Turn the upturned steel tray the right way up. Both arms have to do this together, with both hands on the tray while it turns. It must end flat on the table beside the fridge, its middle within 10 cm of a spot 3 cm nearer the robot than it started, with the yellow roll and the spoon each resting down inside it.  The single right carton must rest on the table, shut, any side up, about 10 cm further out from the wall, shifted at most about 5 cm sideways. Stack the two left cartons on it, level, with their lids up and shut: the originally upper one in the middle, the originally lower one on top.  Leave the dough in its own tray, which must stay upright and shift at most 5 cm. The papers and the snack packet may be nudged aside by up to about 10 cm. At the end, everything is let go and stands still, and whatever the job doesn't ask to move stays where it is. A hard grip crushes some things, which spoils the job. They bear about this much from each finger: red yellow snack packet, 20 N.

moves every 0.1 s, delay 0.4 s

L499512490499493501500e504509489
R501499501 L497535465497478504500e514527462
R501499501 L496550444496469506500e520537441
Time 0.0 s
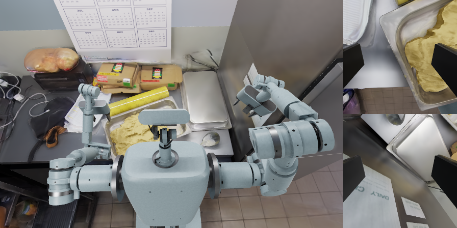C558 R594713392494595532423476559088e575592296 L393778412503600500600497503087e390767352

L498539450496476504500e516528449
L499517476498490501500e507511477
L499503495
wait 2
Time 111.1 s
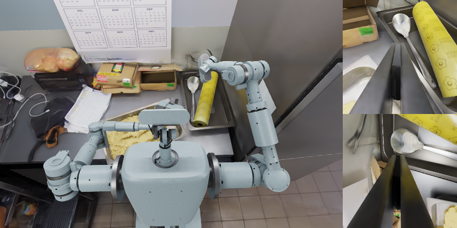C558 R548750485490586550515551415000e578629378 L508767445533553578593494464000e396740376

L380506545506495501500e426477471
L377506533504495502500e431475466
L379505520502496503500e437473461
L383505509501497503500e444473458
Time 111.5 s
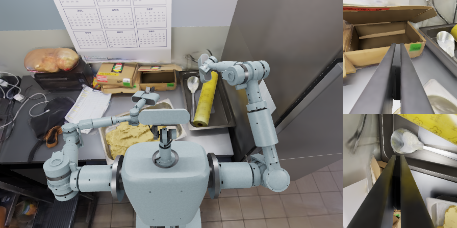C558 R548750485490586550515551415000e578629378 L460771476527539588596492474000e361733369

L391505500499497503500e452474458
L401505493498497504500e461476460
L414504488497497503500e469478463
L431504486497497503500e477482469
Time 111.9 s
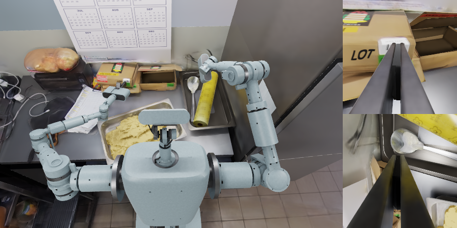C558 R549750485490586550515551415000e578629378 L410773485522536591597495478000e334723354

L450502489498498502500e484487477
L471501493e491493486
L488500497e497497495
L497500499
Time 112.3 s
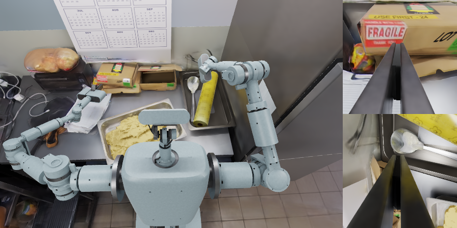C558 R549750485490586550515551415000e578629378 L373776480517541590598499482000e320714339

L500500500
hold
hold
R499502500e499501501
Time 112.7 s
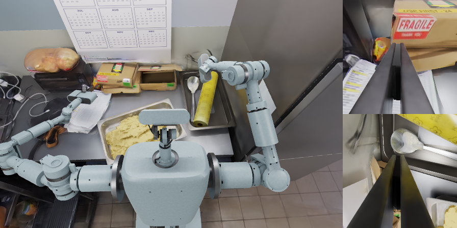C558 R549750485490586550515551415000e578629379 L365776478516542589599500483000e317711334

R498504502500498498500e499504503
R497508503500494495500e499507505
R494512505501491493500e499511507
R492515506502489492500e499514509
R491518507502487491500e498517511
R490520508502485489500e498520512
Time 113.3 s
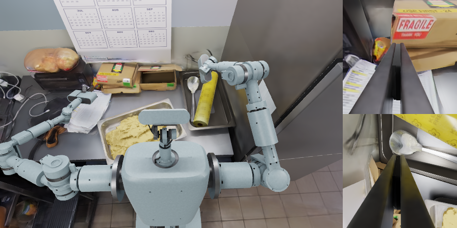C558 R549752485492587549520550416000e578631380 L365776478516542589599500483000e317711334

R487521509503484488500e498523513
R485522511503483487500e497525513
R483523511504482486500e497528513
R481523512505481487500e497529513
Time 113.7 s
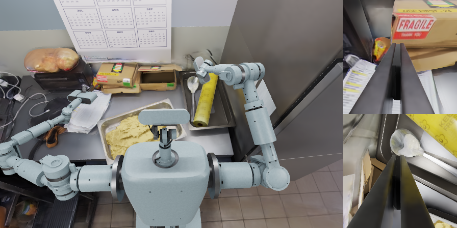C558 R546758488494586551540549422000e578637383 L365776478516542589599500483000e317711334

R481523511505481487500e497530512
R480522512506482486500e497531511
R478521511506482487500e497532510
R477519510507482487500e497531509
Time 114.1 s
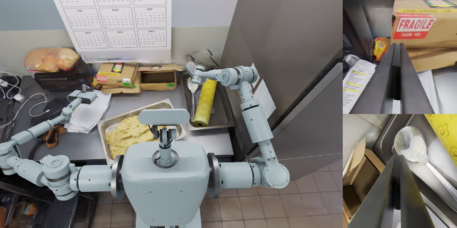C558 R539767493497583556569542441000e576648389 L365776478516542589599500483000e317711334

R478517510507484487500e497531507
R477516509507485488500e497531506
R478515507507486490500e497528505
R480513505507487490500e498526503
